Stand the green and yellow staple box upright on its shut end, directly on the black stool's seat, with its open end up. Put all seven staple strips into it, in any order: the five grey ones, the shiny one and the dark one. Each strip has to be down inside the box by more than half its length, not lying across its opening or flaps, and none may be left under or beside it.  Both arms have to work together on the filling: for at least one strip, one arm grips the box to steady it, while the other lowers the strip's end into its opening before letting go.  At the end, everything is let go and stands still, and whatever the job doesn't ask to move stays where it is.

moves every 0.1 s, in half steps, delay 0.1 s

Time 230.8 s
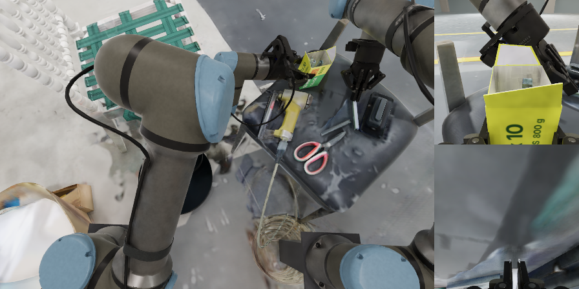C571 R616685351495575434600500492008 L578673372592534520521500402054

R510474516516500500492
R509474517517500498492
R512474517517500498492
R510476516517500498492
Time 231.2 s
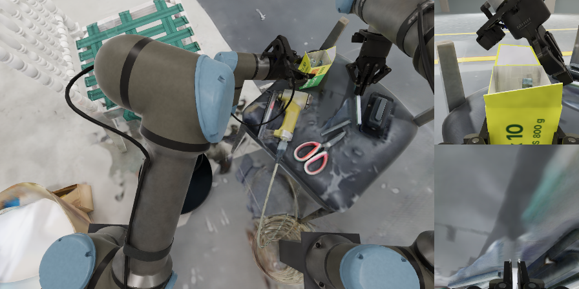C571 R617681354495581442600500492008 L578673372592534520521500402054

R510474516516500500492
R506482512508500499492
R503490505
hold
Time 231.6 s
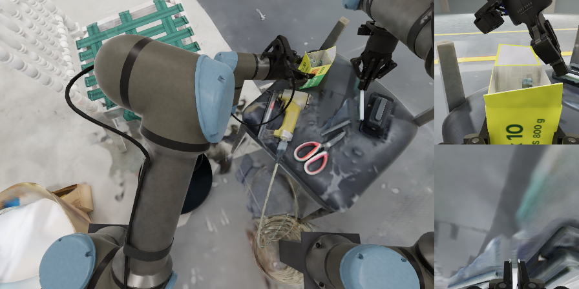C571 R619678356496585447600500492008 L578673372592534520521500402054

hold
hold
R494488508507498501492
R474460530523492500492
R445416556546484500492
